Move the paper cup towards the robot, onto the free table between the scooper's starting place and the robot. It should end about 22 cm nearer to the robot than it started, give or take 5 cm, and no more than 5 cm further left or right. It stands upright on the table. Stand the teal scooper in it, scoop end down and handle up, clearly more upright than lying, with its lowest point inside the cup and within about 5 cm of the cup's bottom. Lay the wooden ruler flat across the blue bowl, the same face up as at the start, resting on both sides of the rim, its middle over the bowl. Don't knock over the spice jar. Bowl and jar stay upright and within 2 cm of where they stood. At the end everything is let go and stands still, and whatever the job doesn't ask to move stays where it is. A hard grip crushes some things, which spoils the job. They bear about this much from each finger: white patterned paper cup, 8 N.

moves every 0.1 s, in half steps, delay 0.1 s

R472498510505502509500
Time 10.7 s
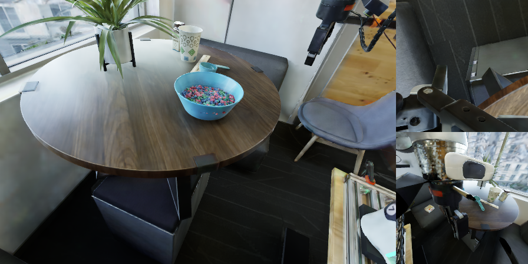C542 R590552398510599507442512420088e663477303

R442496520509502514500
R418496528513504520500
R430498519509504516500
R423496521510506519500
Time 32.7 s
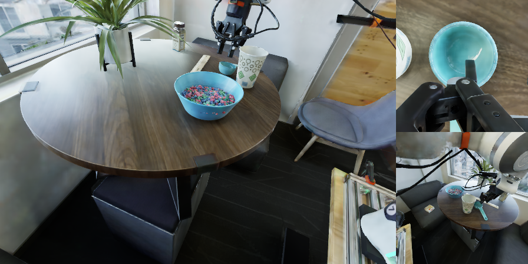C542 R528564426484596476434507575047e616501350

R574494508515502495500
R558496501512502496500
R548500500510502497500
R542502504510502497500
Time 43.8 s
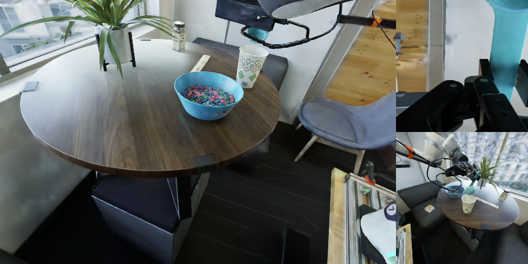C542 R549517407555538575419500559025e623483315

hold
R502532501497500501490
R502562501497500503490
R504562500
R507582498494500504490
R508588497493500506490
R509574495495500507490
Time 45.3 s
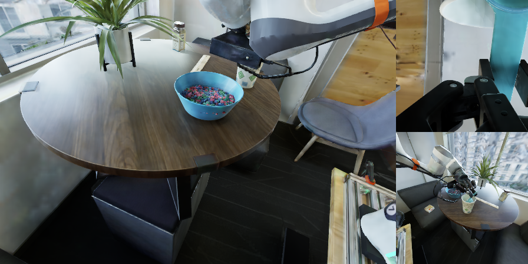C542 R549540408554540574419501558025e621484317

R509534493498502506490
R509534493
R509534493
R509528493
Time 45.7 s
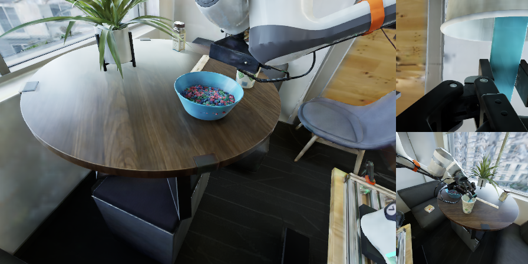C542 R549543408554540574419501558025e620485317

R509524493
R509518493496500505514
R509516493496500505512
R509516493496500505512
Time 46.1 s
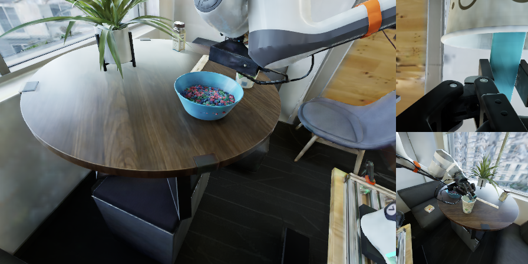C542 R549544409554541574419501558031e620485317

R510514491496500505506
R509510493
R509504495
R508500497
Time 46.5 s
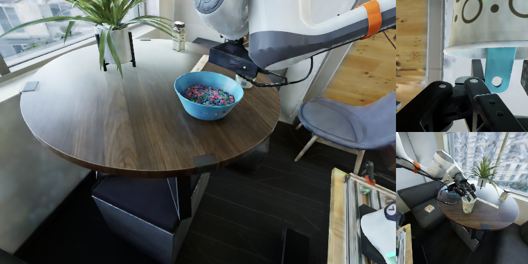C542 R549546408553542573419500559037e621485317

R508496497
R505496498
hold
hold
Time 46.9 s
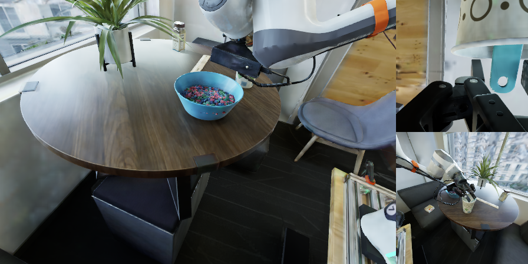C542 R551546408553543573419500558037e622484316

hold
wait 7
R483478493497500501500
R467456485492498503500
R443450482479494509500
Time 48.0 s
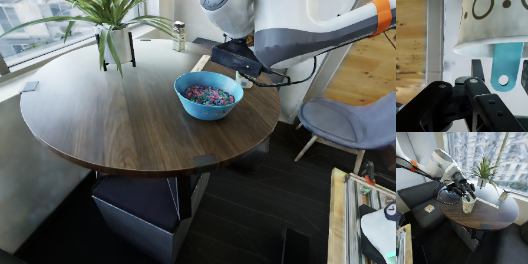C542 R549545407551544574418499558037e622484316

R426448481470490512500
R410464488460488514500
R397480498455484516500
R391500515452482518500
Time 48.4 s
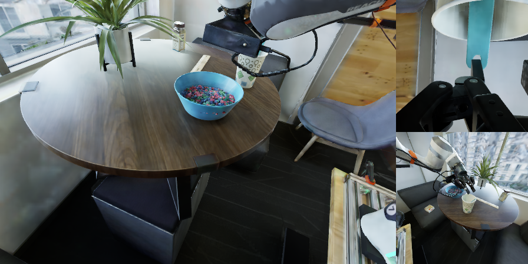C542 R539539403543561567415501553037e621485317

R389512529452482518500
R418514532465488512500
R422526538465488512510
R418536538463486513510
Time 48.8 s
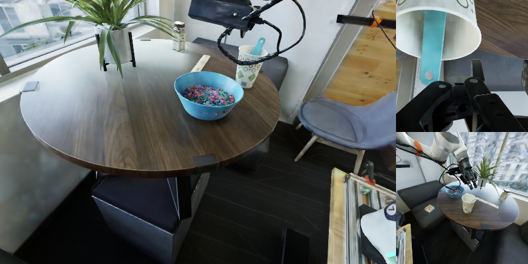C542 R527540405531577556412502547039e616488320

R431532533470488510507
R435542539468486511500
R433554538465486512500
R442552533468486511500
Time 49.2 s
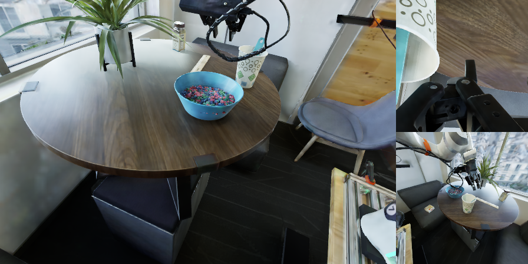C542 R518546409522587544409503541047e611492326

R445560536467486513500
R447564535469486513500
R451564532469486513500
R462546526477490510500
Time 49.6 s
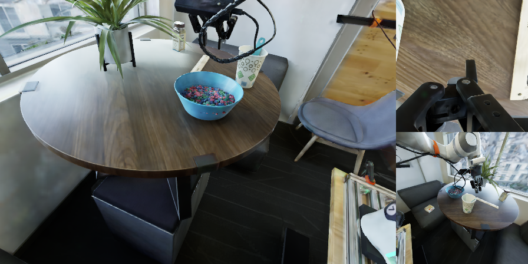C542 R512555413514594531407502536047e607497331

R467540523480490507500
R469534518482490508500
R470532516482490508500
R474530518484492507500
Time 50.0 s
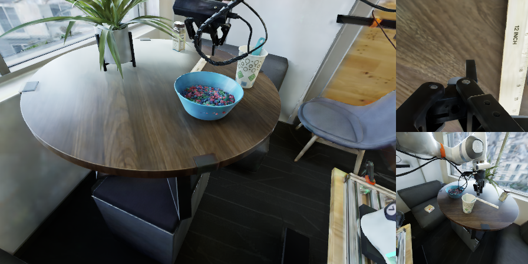C542 R508560415509597523405501533047e604501336

R478528517485492505500
R479526515487492506500
R481524514487494506500
R481522514488494504500
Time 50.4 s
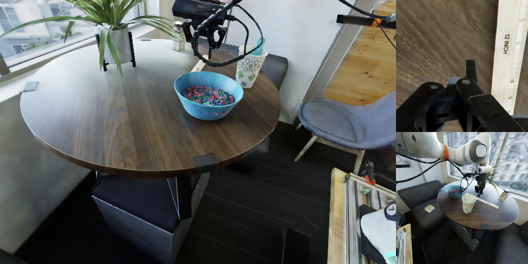C542 R506563416506598519405500531047e603504338

R483520515488494504500
R487518512490494503500
R492514510491496501500
R495508507493496502500
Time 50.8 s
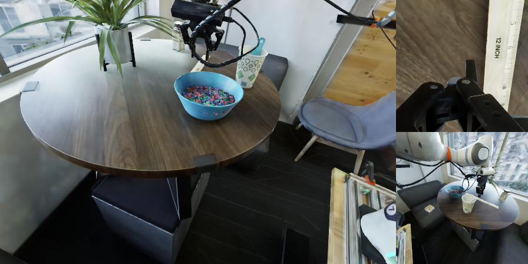C542 R504566418504599516404499529047e602506340

R499506504494496500500
R501504503494496500500
R501504503494498500500
R503506503
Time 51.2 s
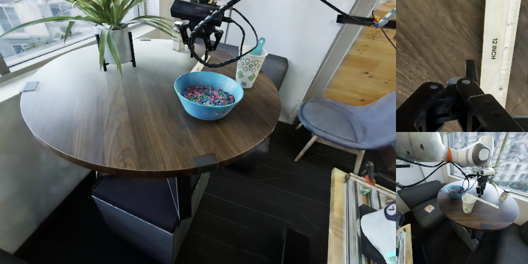C542 R504566418504599515404499528047e601507341

R503504503
hold
hold
hold
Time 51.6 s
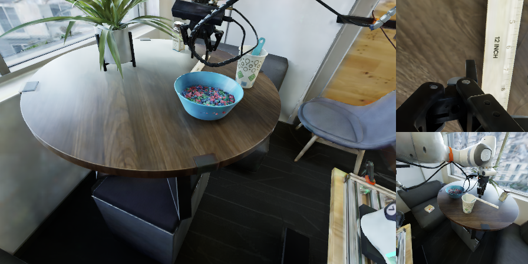C542 R504566419504599513404500528047e601508342

hold
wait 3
R499518502
R496536505
R495548507
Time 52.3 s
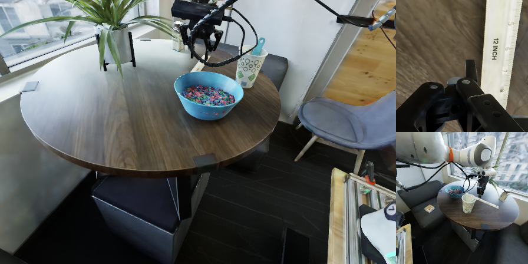C542 R504567418504599513404501528047e600509343

R494554509
R494548509
R497538507
R500528506
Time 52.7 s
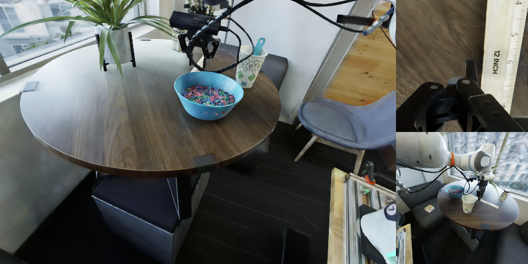C542 R503574419505599512404502528047e599510343

R502522505
R502518505
R503518503
R503514503
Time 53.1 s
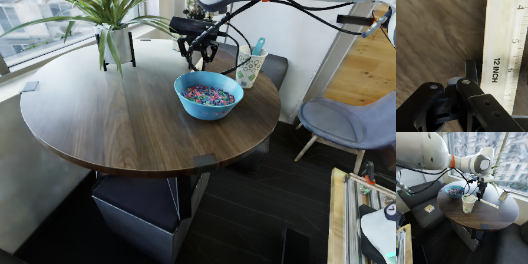C542 R503577419505599512404502527047e599510344

R503510503
R505510504503502503460
R505510504504502501460
R506510502504502501460
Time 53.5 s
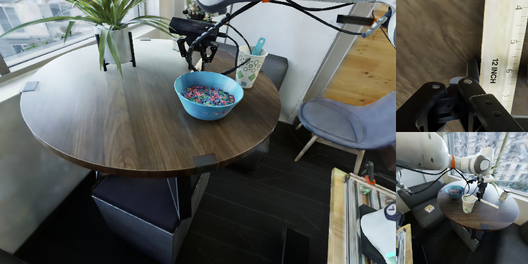C542 R502576419504599513404500527035e599510343

R511512500502502501465
R513512499501502498471
R513512499501502498471
R513512499501502498471
